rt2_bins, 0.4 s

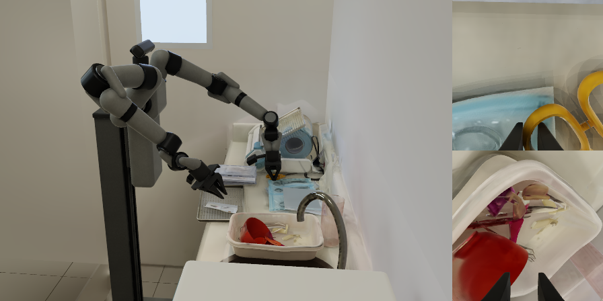R 324 -340 155, 64 11 -76, 52 67 53, 16. L 499 131 18, 9 9 -99, 2 100 10, 8. Camera 463 -1760 829, -8 94 -34, 100 9 0

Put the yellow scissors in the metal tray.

0 128 128 128 128 128 128 210 121 121 134 122 136 122 254
